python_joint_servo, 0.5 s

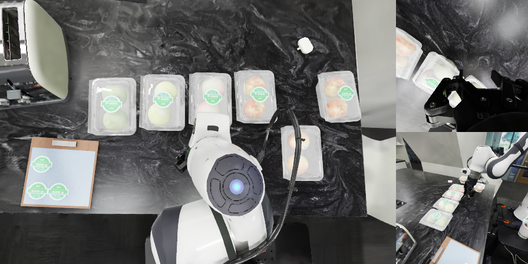R joints -5 -4 18 -145 1 154 -25, 498 117 118, 21 3 -98, -59 80 -10, 68. Camera 461 173 700, 12 -11 -99, -6 -99 11
arm.servo_j([-0.080, -0.063, 0.317, -2.525, 0.009, 2.682, -0.438])
arm.gripper.move(0.068)

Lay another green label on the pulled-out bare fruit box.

arm.servo_j([0.003, -0.060, 0.420, -2.478, -0.070, 2.572, -0.331])
